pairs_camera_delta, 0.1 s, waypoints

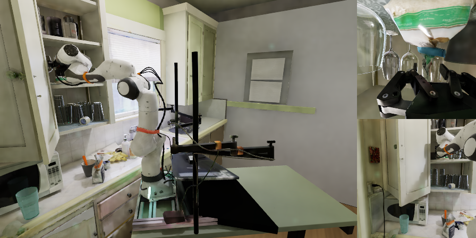R -835 -360 1239, -70 6 71, -70 17 -70, 60. Camera 715, 0 -97 -23

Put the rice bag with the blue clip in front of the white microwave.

position x=+0 y=-2 z=+1 rotation rx=+0.5 ry=-0.7 rz=+0.3 grip=+1
